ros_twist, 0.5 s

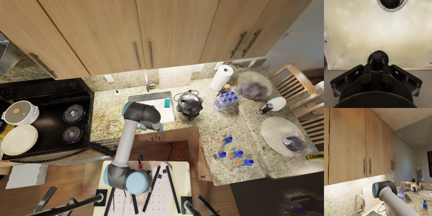R 573 4 -106, 0 0 -100, 15 -99 0, 27. Camera 36 -145 1347, 45 0 -89, 0 -100 0

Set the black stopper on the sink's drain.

twist: {linear: {x: -0.001, y: 0.000, z: -0.003}, angular: {x: 0.00, y: 0.00, z: 0.00}}
gripper: {position: 0.027}
